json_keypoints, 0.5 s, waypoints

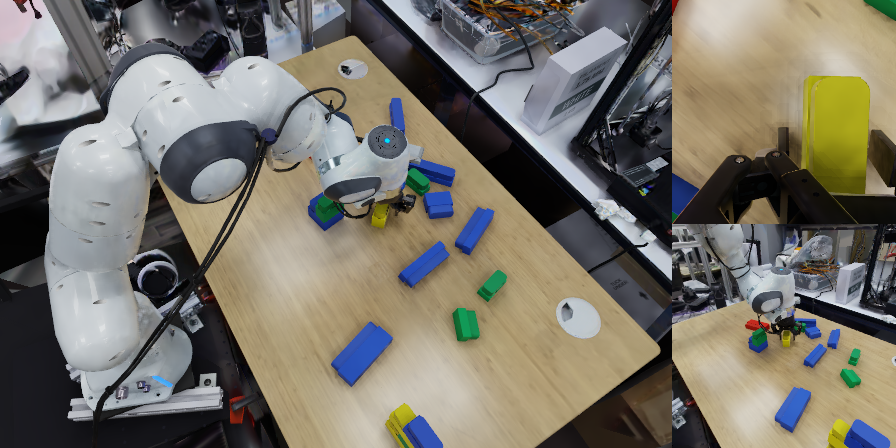R 584 155 20, 17 20 -97, 77 -64 0, 60. Camera 244 -407 978, 19 50 -85, 94 -35 0
{"arm": {"points": [563.5, 131.6, 135.5, 552.7, 180.7, 19.4, 614.6, 129.8, 19.8]}}

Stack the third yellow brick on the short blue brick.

{"arm": {"points": [563.0, 132.3, 136.4, 568.9, 167.2, 20.3, 596.3, 144.6, 20.4]}}
